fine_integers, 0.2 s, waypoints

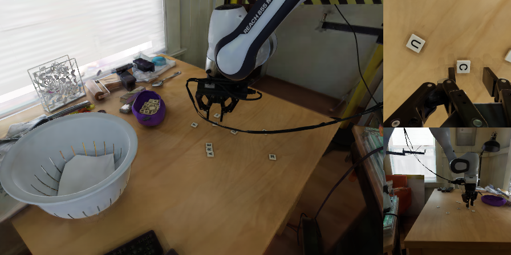R 558 -178 27, 2 -1 -100, 99 16 2, 41. Camera 471 475 521, 19 -75 -64, -97 -26 1
55770,-17752,2716,20265,23709,187,4147

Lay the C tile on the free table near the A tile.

55727,-17597,2252,20327,23781,165,4218
